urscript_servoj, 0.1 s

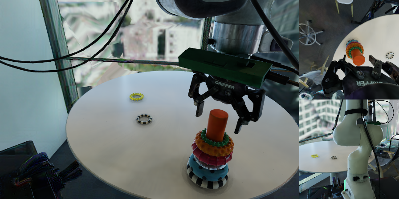R joints -6 16 -20 -115 8 129 -38, 534 -249 164, -3 1 -100, -15 99 2, 88. Camera 191 -426 417, 56 68 -47, 77 -63 0
servoj([-0.1118, 0.2807, -0.3432, -2.0127, 0.1337, 2.2479, -0.6599])
rq_move(0)

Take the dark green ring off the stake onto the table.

servoj([-0.1150, 0.3016, -0.3395, -2.0441, 0.1471, 2.3245, -0.6796])
